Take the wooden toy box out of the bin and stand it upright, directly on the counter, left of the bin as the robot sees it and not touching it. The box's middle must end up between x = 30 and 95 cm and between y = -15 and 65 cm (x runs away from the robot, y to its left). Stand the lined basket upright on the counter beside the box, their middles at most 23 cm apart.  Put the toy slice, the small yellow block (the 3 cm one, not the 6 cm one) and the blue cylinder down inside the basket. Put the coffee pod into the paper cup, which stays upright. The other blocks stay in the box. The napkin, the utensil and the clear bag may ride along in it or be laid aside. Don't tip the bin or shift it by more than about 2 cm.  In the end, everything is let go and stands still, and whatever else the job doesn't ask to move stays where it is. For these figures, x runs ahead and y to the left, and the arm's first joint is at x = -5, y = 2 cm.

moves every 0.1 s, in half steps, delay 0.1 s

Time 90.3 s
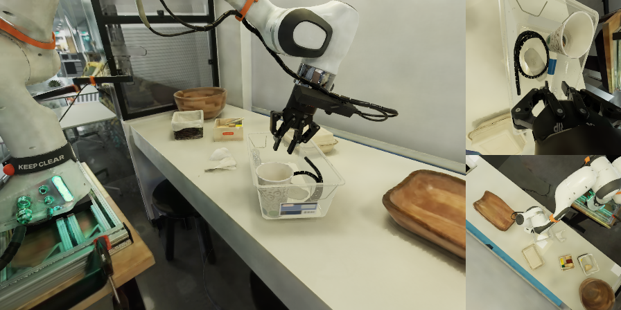C526 R531574397466594501406466491040e448456380

R489530478493496497500
R491528477493496497500
R491524477493496497500
R493522477493496497500
R493522477493496497500
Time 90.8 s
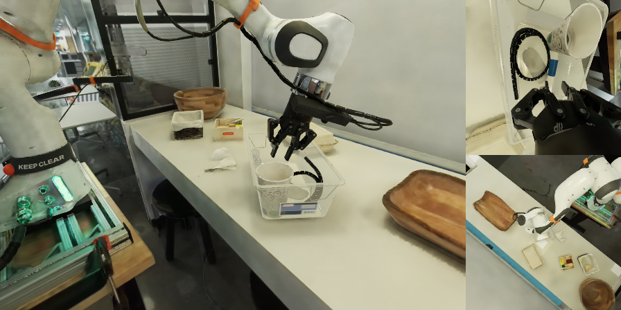C526 R530579398466594501406466491040e449457380

R493522477493496497500
R495516476493496497500
R497512476493498497500
R500506478493498497500
R500504478493498497500
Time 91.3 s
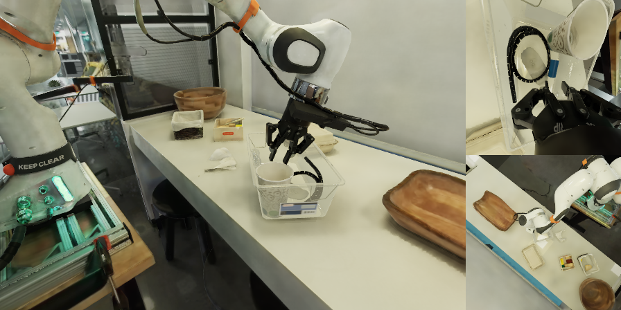C526 R529581397466594501406466491040e449457380

R500504478493498497500
R500504478493498497500
R500502482493498497500
R500500488
R499498494
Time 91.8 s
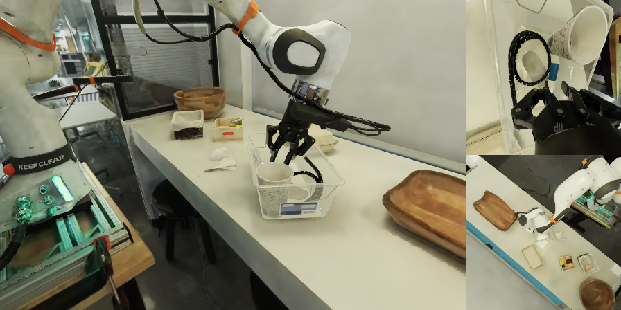C526 R529582395467594498406467490040e449457380

R498496498
R498496500
R498494502
R498494502
R496494503
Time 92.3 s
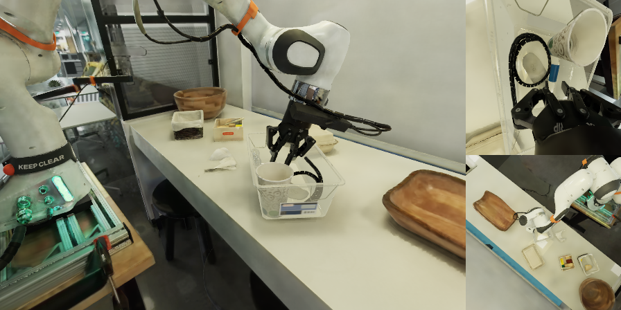C526 R529582394467594498406467491040e449457380

R496496503
R496498503
hold
hold
hold
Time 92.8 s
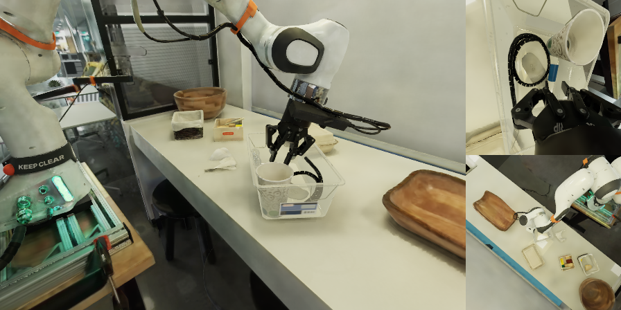C526 R529582394467594497406467491040e449457380

hold
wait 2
R496506489491510496500
R491512477480518494500
R484518471472526491500
R479520467467528490500
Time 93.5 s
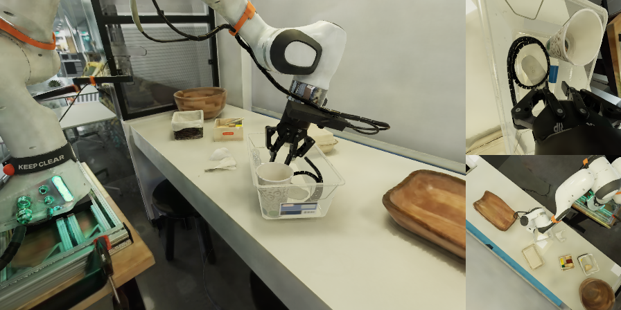C526 R528583393469595494405468498040e448456380

R476532470472524491500
R474542473480518494500
R479536478487510496500
R484536479494506499500
R491534484
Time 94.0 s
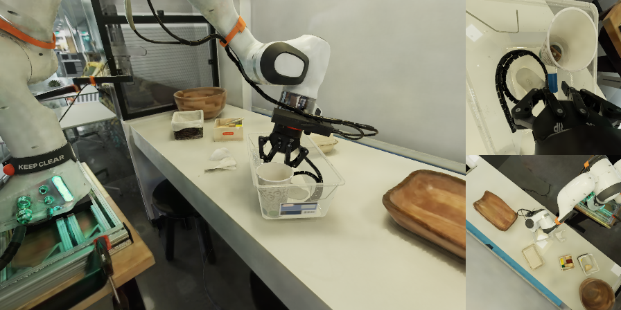C526 R524589389471595485405473514040e447456383

R493534487
R496534489
R498534490
R500534492
R502530491
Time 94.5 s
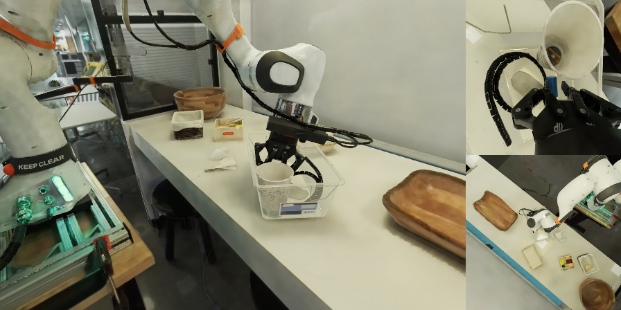C526 R522593387471595484405473515040e448456383

R502530491
R502530491
R502528491
R503522493
R505518493
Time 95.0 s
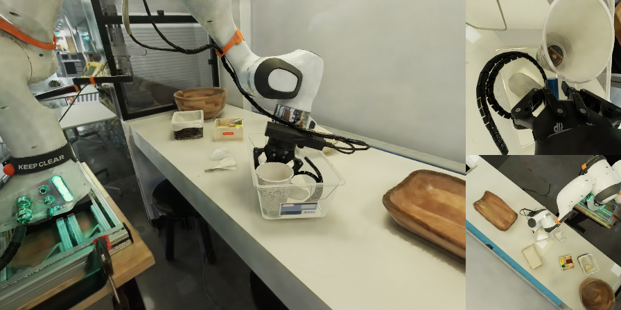C526 R521596387471595484405474515040e449457383

R505514493
R505514493
R505514493498500500461
R505514495498500500461
R505510497500500500464
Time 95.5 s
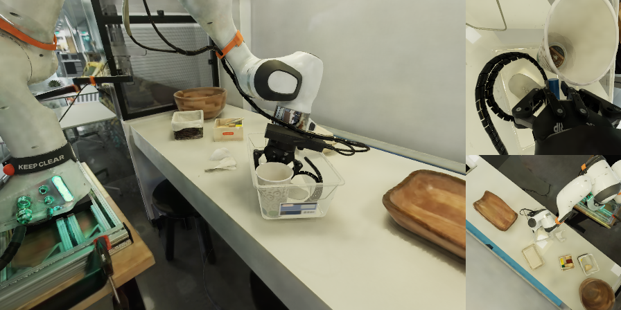C526 R521597386471594484405474515032e449458383

R506506499500500500472
R506506499500500500472
R506506499500500500472
R506506499
R506506499
R504506499
R504506501
R502506502
R502506502
R500506500
R500506500
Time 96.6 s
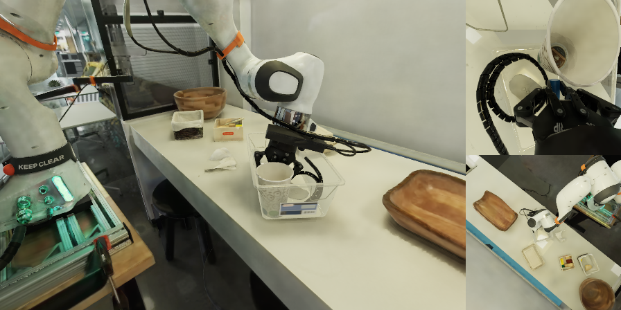C526 R521598386472595484405474515028e449458383

R500506500
R500506500
R500506500
R500506500
R500506500
R500506500
R500506500
R500506500
R500506500
R503486504
R505464505
R519420513
R531376520
R536340529
R522360528
R516354531
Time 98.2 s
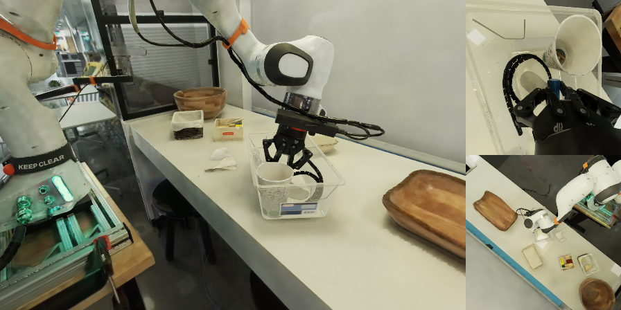C526 R528587387473595483404475516028e448457383

R503356546
R498348562
R473372581
R451402591505500503490
R430432598505502505490
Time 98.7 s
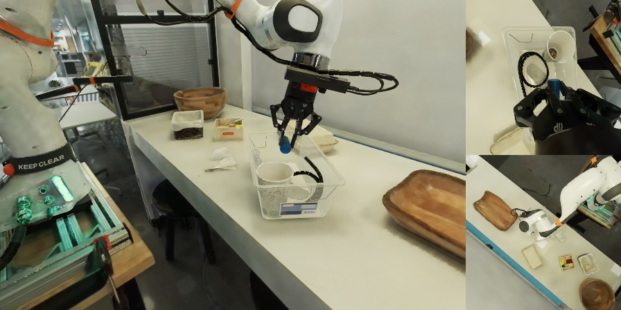C526 R533566395474595481404476514028e444452385

R431452575505502505490
R422462571505502505490
R414464570505504505490
R407462578505504505490
R415460566505504503490
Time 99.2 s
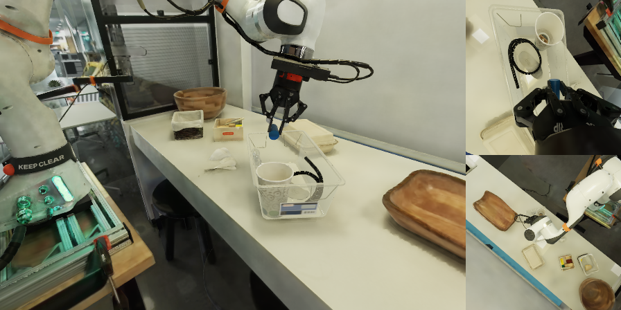C526 R526563409473594481404475514028e441449389

R416460568507502503490
R412460571506502501490
R409462577506502501490
R419464565506502501490
R418464567
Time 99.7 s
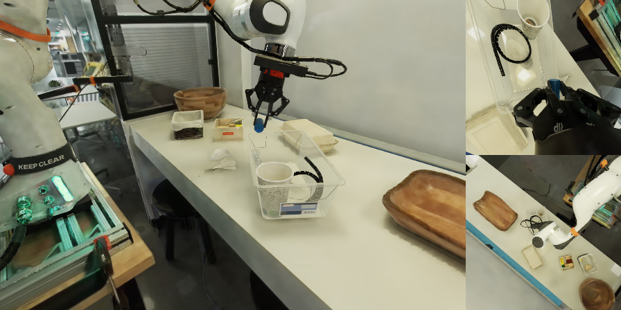C526 R518562420472594481404474514028e437446392

R416466568506502501490
R411466575506504501490
R420466561
R419468563
R417468564
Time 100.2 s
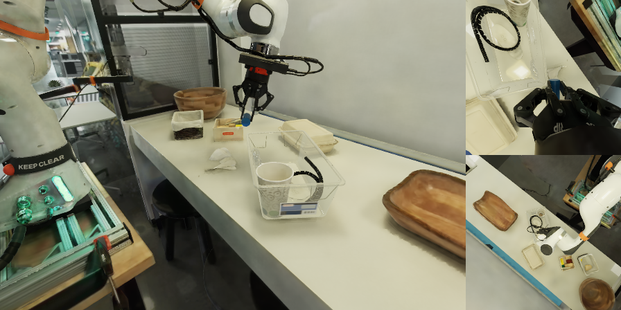C526 R508561434472594482404474514028e433443395

R412470571504504499490
R422470558
R420472559502510500490
R416474562500516498490
R411476567500522498490
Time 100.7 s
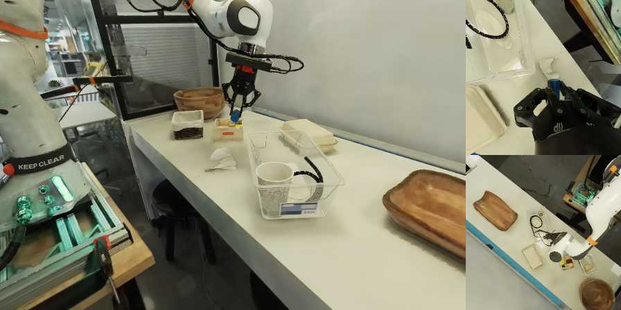C526 R499561446472594482405475517028e430442398

R421476554500518498490
R419476555500518498490
R418476557500520498490
R413478564499522496490
R422476550500518498490
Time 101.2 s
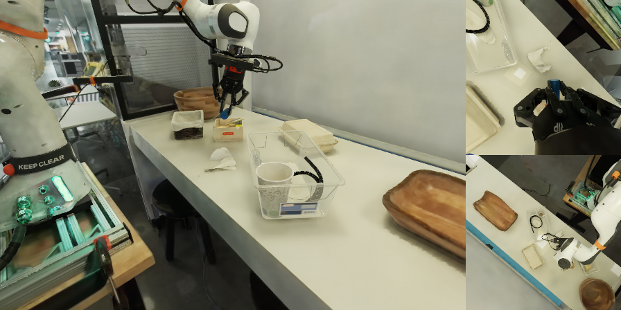C526 R489562459472594482407478528028e428442402

R421478553498518498490
R419478555498520498490
R414482562498522498490
R425482552500518498490
R423484554500518500490
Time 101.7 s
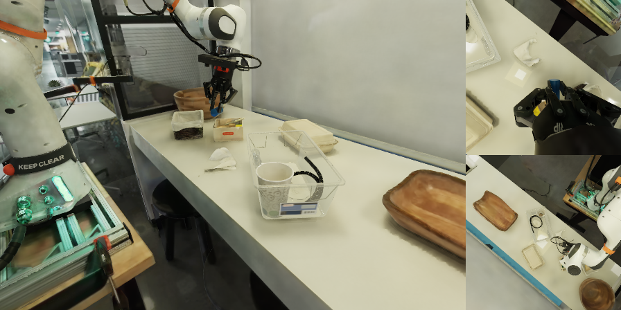C526 R479562471473595482410482539028e426442406

R422488556498520500490
R417490565498522500490
R429490553498518500490
R428488559498518500490
R429488563498520500490
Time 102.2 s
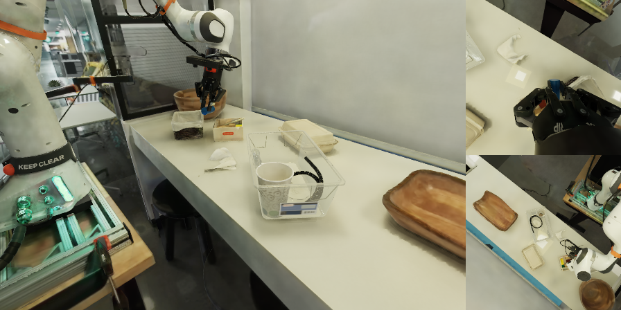C526 R469564481473595482414485549028e424442410

R425488572498522500490
R436486560498518500490
R435486564498518502490
R434486566498520502490
R427486576498522500490
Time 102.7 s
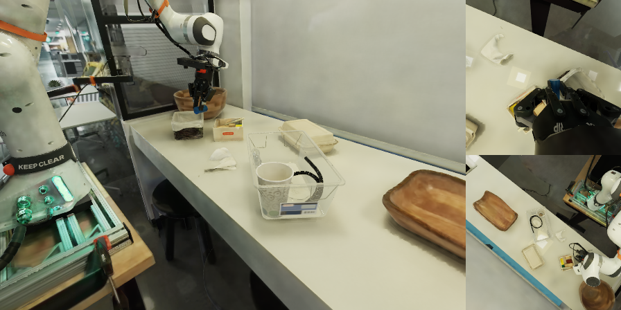C526 R459565492474595482420489559028e422444414

R437486564498516502490
R433486564498518502490
R433486564498518502490
R435484564498518502490
R439484561498516502490
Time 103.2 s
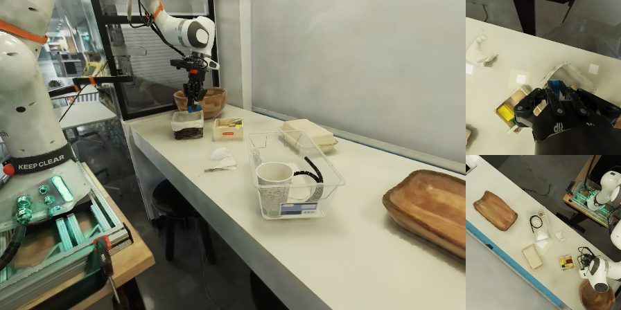C526 R450567504474595483427492567028e421447420

R450482545499512504490
R460488533499510504490
R466494523499508504490
R469496520499508504490
R469496518499506504490
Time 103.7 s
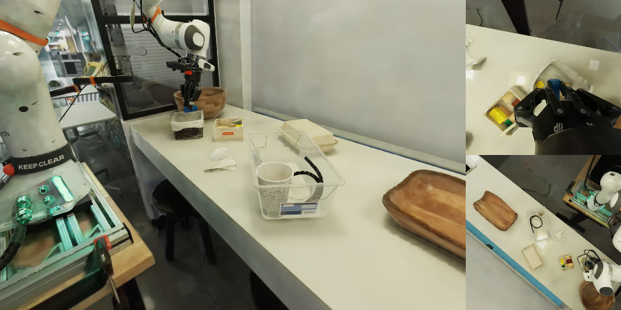C526 R444569511474595483431494572028e421450424

R471494518501506504490
R473492516
R474492515
R474490513500504502490
R476486511
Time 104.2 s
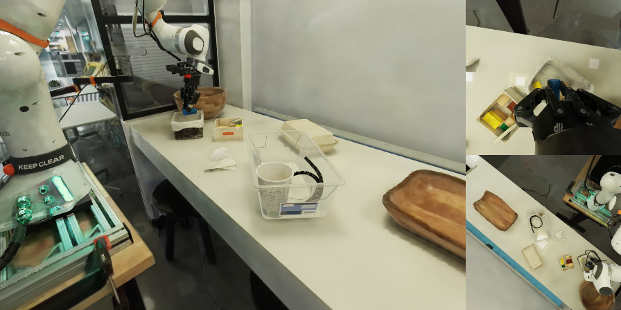C526 R442573513473595483433494574028e422453426

R477482509
R481478506
R484476503
R486476501
R487480496
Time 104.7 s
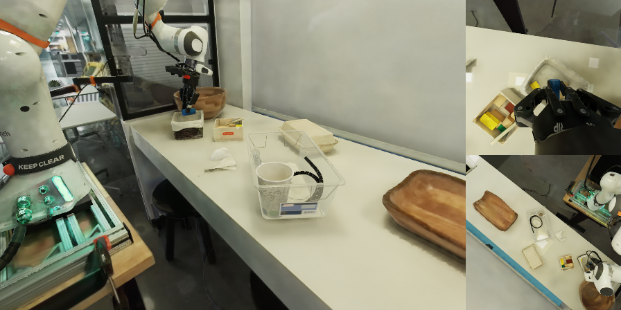C526 R441573515473595484434494575028e421453427

R490482492
R494488489
R496492489
R498498490
R498502490
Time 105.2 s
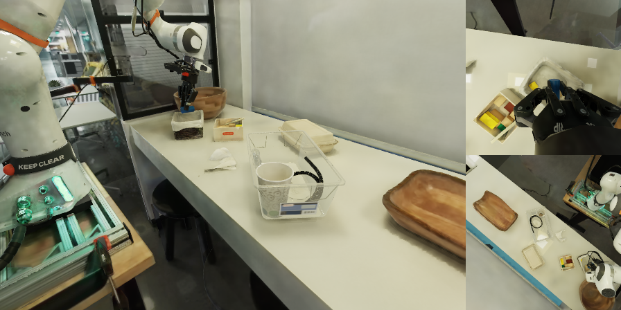C526 R440571516472595484434493575028e421452427

R498504492
R501504494
hold
hold
hold
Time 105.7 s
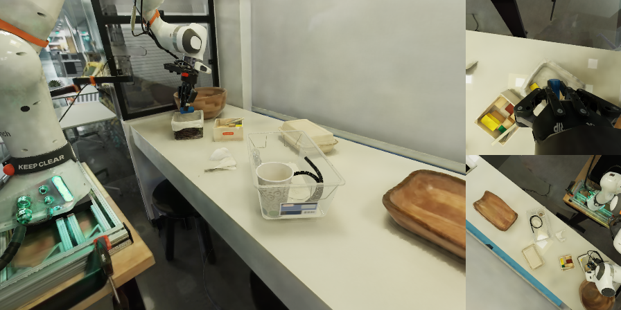C526 R439571514472595483434494575028e420452426

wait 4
R496532503500500502490
R492560502501498504490
R492574502
R493586505
R498582509
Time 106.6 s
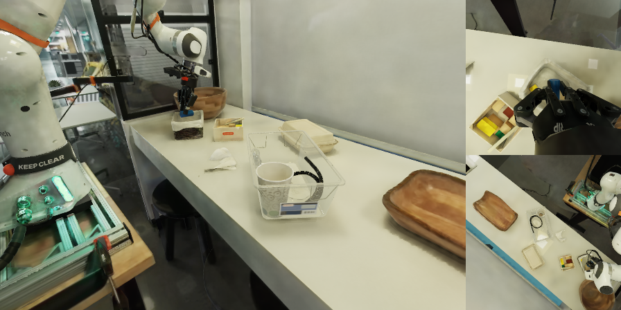C526 R438576513472594483434493575028e421453427

R500574510
R502562512
R504552511
R505542513
R507538513
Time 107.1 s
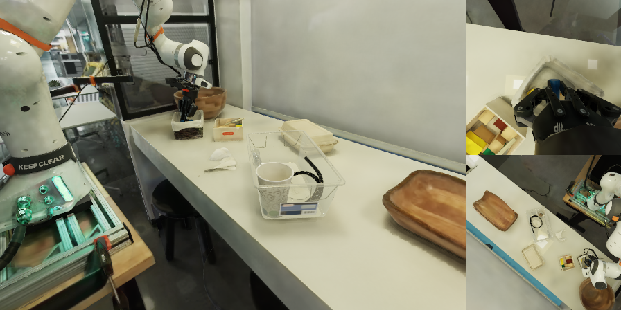C526 R437587513470594484435492576028e424458430

R507532513
R507532513
R507532513
R509534513
R509532513
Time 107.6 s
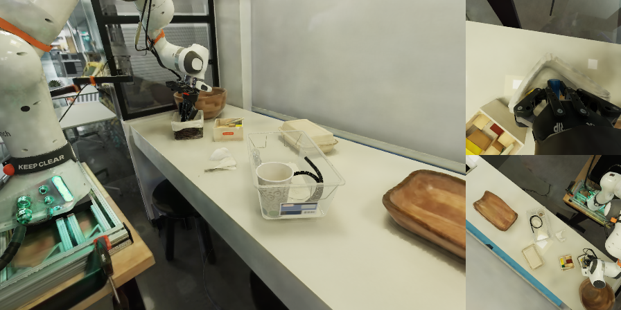C526 R437590513469594484435492576028e424459431

R509526513
R509522515
R509518515
R509516515
R509516515497496496514
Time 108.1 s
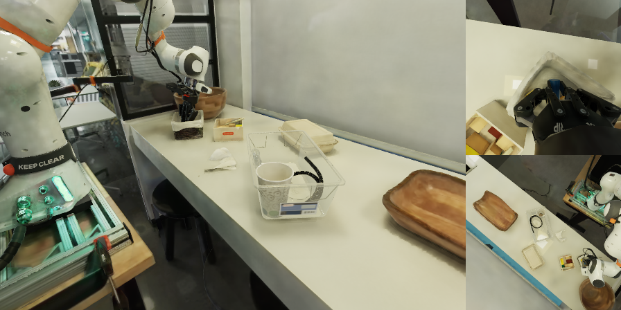C526 R437592513469594484435492576028e425461431

R509516513497496496514
R508512511498498498514
R505508505498500500507
hold
R501496496
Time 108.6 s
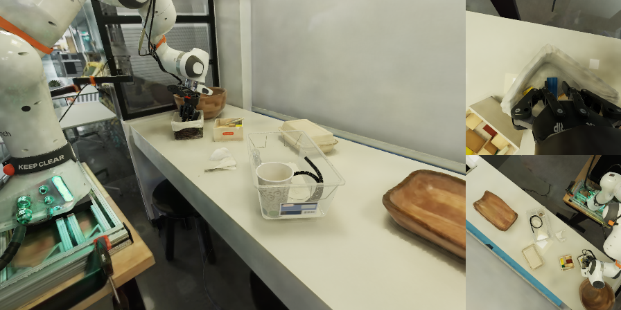C526 R438594515471594484434492574042e425463433

R499494494
R497494496
R497494496
R497496496
R497496496
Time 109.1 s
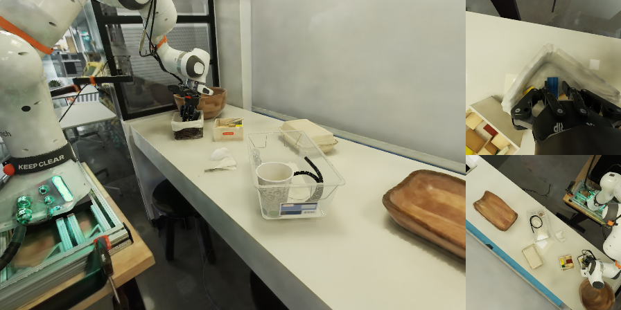C526 R438594515470594483434493574042e425464433

R497496496
R497496496
R497496496
R497496496
R497496496
R497496496
R497496496
R497498496
R499498496
R499500496
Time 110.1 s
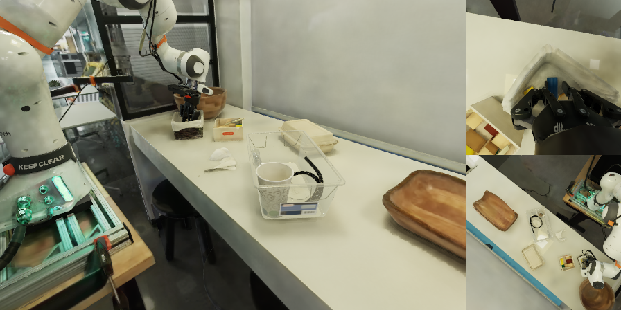C526 R438594515470594483434493575042e425464433

hold
hold
hold
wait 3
R500460502
R500422502
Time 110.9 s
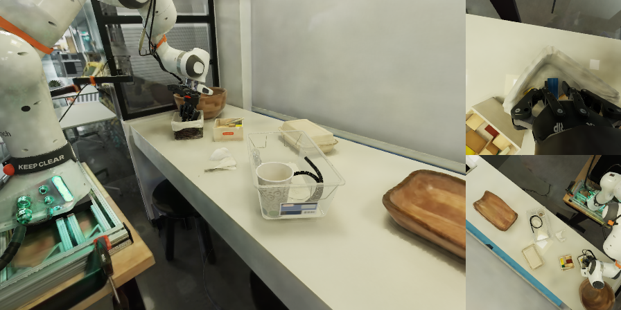C526 R438594514470594483434493575042e425462432

R504386499
R507366496
R530366488505496493500
R550376484510490488500
R575394477515484481500
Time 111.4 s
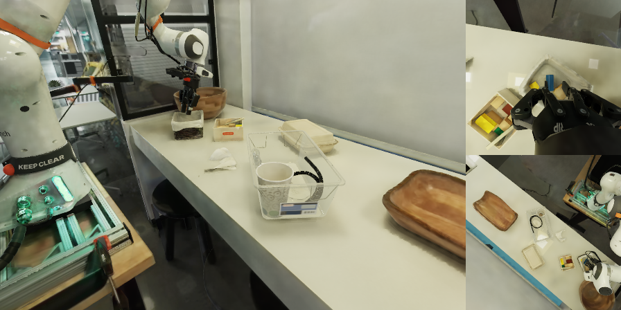C526 R442574515474595484433494574042e422454427

R594406471518478478500
R606416469520474476528
R613420471521474473528
R615420473523472473525
R615420475523472471515
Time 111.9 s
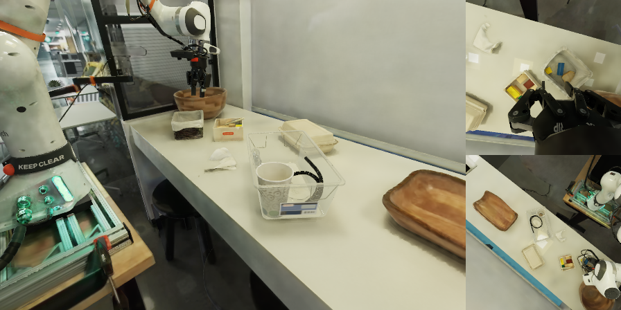C526 R460555511489599492425497566060e418443417

R580444482516478480505
R545470489510486488500
R516492499505490495500
R505504507504492497500
R506506509504492497500
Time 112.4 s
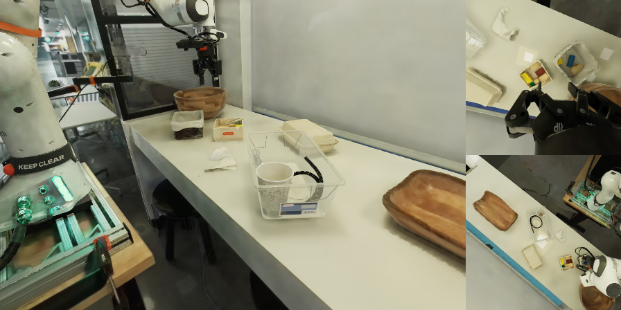C526 R472546507499600498420500560070e416438411

R506504509504494497500
R506502509502494498500
R505502505
R503500504
R503500504
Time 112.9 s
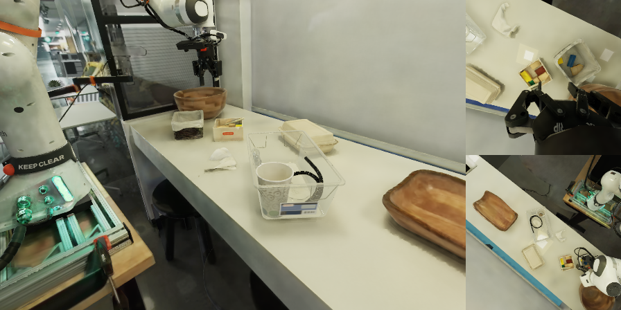C526 R472546508500600500418501557070e415438411

R503500504
hold
hold
hold
hold
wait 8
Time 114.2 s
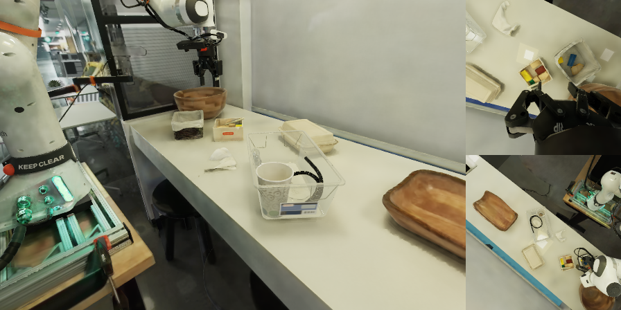C526 R472546508501600500418501557070e415438411

hold
hold
hold
hold
hold
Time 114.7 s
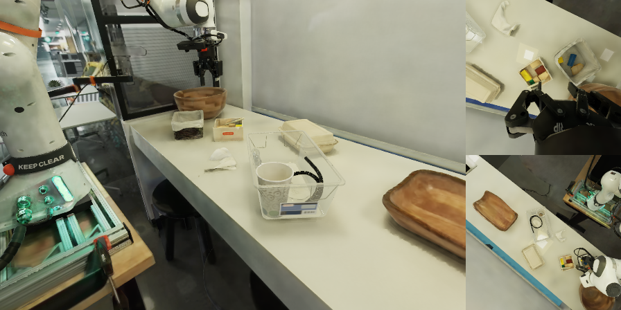C526 R473547508501600500418501557070e416439412

hold
hold
hold
hold
hold
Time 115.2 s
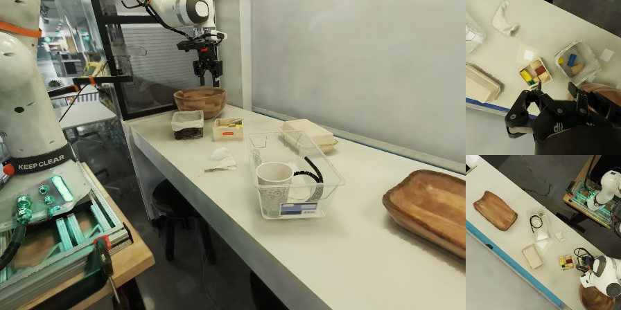C526 R472547508500600500418501557070e416439412

hold
hold
hold
hold
hold
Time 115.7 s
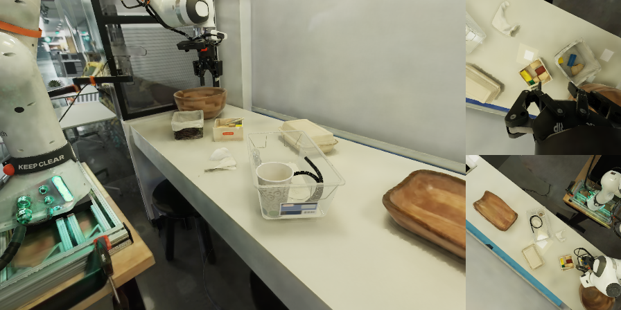C526 R472547508500600499418501557070e416439412

done
